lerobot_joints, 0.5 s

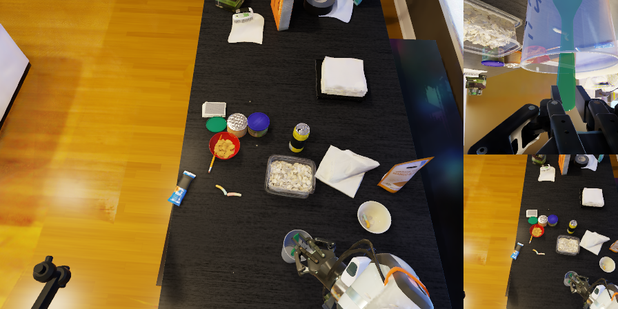R joints 12 2 -40 -159 90 119 -157, 412 -4 204, 55 69 -47, -78 62 0, 21. Camera 170 128 1137, 43 13 -89, 29 -96 0
{"j1.pos": 11.8, "j2.pos": 2.1, "j3.pos": -39.5, "j4.pos": -158.9, "j5.pos": 90.3, "j6.pos": 118.8, "j7.pos": -157.1, "grip.pos": 24}

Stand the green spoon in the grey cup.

{"j1.pos": 12.2, "j2.pos": 8.6, "j3.pos": -38.9, "j4.pos": -157.2, "j5.pos": 93.4, "j6.pos": 115.8, "j7.pos": -160.3, "grip.pos": 0}
